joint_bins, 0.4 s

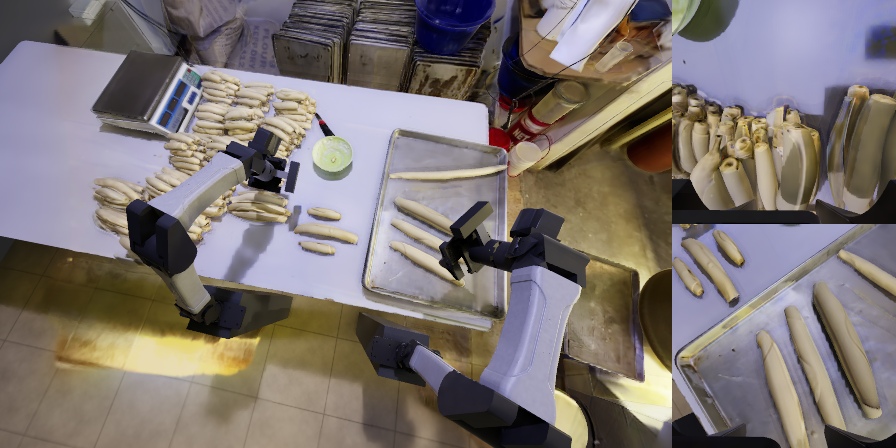R joints -18 87 84 -76 -30 -66, 283 -345 192, 31 42 -85, 78 -63 -2, 74. L joints -14 117 96 -51 -12 78, 459 267 101, 34 12 -93, -94 3 -34, 56. Camera 113 -75 794, 30 7 -95, 21 -98 -1

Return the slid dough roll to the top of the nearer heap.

128 128 128 128 128 128 255 128 134 128 129 129 128 191
